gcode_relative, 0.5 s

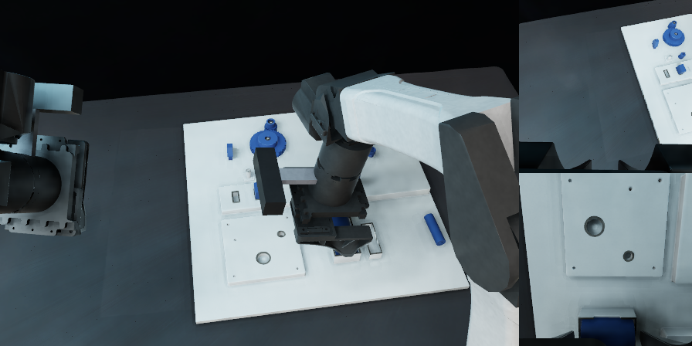R 327 -182 43, 0 17 -99, 100 -2 0, 73. L 297 169 178, 59 -16 -79, -26 -97 0, 30. Camera -112 -3 708, 64 -9 -76, -15 -99 -2

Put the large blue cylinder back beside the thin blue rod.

T1 G91 G1 X-0.3 Y0.0 Z-0.4 A0.0 B0.0 C0.0 S43.1
